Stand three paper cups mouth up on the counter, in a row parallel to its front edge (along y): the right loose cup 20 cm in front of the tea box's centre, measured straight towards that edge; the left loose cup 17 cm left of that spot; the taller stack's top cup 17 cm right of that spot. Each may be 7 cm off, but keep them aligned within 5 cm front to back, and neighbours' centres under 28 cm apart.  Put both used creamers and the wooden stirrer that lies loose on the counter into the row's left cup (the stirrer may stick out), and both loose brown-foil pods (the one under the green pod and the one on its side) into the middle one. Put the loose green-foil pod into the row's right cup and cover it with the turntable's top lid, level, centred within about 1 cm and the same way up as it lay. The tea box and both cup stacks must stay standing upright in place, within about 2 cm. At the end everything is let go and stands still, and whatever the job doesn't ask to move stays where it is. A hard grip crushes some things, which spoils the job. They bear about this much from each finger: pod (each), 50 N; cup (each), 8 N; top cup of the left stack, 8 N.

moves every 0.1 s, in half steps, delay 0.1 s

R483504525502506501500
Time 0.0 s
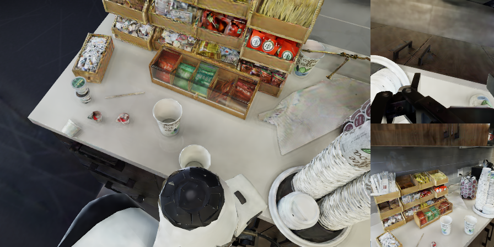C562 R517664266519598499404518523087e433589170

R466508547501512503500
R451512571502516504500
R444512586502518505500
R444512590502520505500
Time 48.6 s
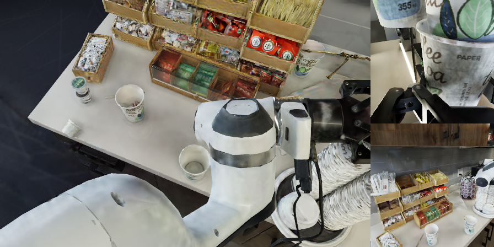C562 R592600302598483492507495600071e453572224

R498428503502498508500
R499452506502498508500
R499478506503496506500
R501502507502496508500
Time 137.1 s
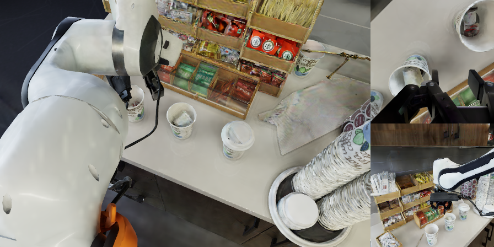C562 R472669363502600502457499590045e464577243

R421504554499518493500
R421510554499518493480
R421512554498518492480
R419518553498518492484
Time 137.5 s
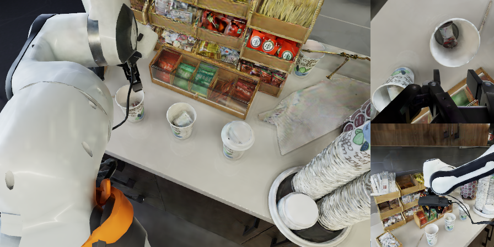C562 R460670369504600503464499593031e463580249

R418522555499518493494
R420526556499518493500
R421530554499518493500
R447522541498512495500
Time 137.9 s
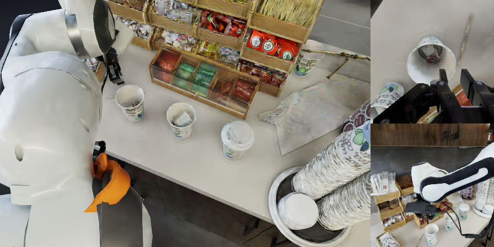C562 R447673376506600503472499596025e462584256

R452524540498512495500
R459522536499512493500
R459522536499512493500
R466516527499508493500
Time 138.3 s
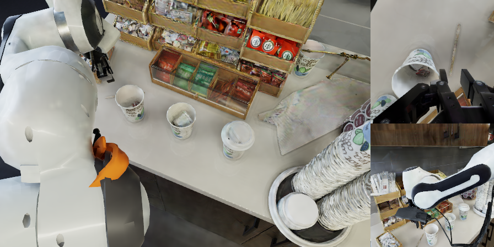C562 R440677380507600502476499597025e460588262

R470516524499508493500
R476512523499506493500
R478512522499506493500
R479510520501506494500
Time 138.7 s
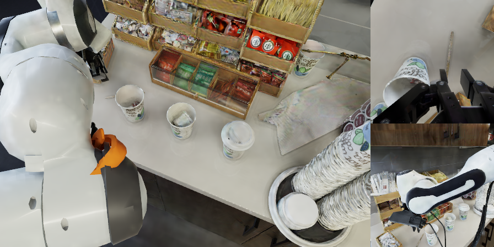C562 R436679382508600502478500598025e459590266

R483510518501506494500
R484510516501506494500
R484510516499506493500
R484510516499506493500
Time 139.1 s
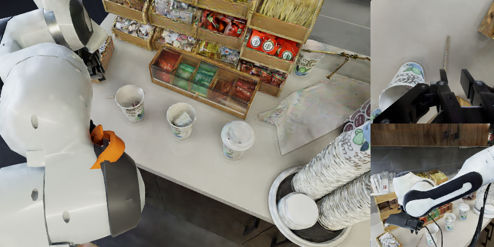C562 R433681384508600502480499598025e458592268

R487506515499504493500
R491504511500502496500
R497502510
R499500506500502496500
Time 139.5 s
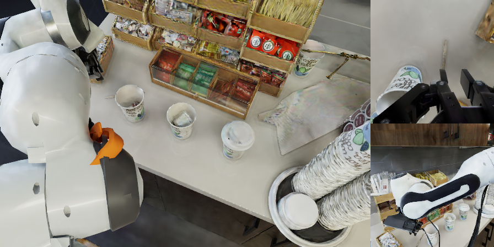C562 R432681385509600502481500598025e457593269

R499500506500502496500
R497500505
R497502505
R498502503
hold
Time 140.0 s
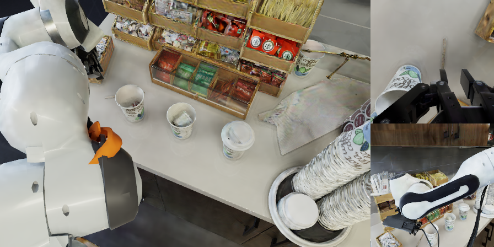C562 R431681385510599502482500598025e457594270

hold
hold
hold
hold
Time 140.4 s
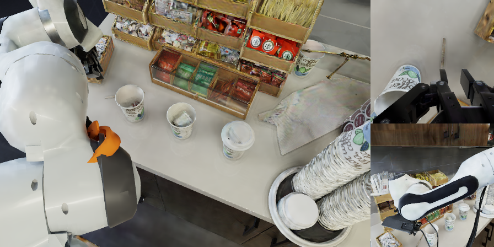C562 R432682386511599502482500598025e456594270

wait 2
R504526500
R510554503
R513580505
R514596508
R512600507
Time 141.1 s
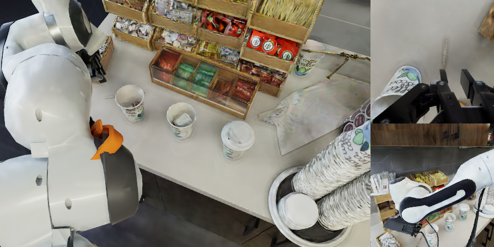C562 R433690386511599500482502598025e457597272

R509596505
R503590502
R501584503
R497572501
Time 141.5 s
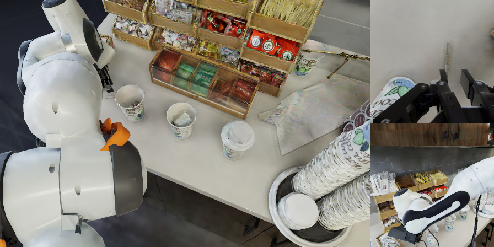C562 R435702387511599500482502598025e457600276

R497560501
R497544498
R497530498
R498520499
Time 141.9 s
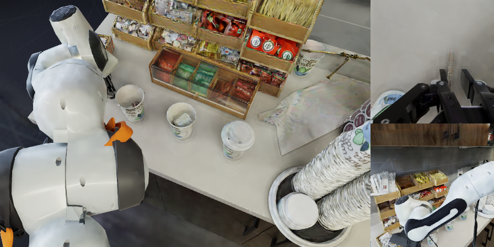C562 R435711387511599500482502598025e457603278

R498516499
R498514499
R499514497
R498512496504500500474
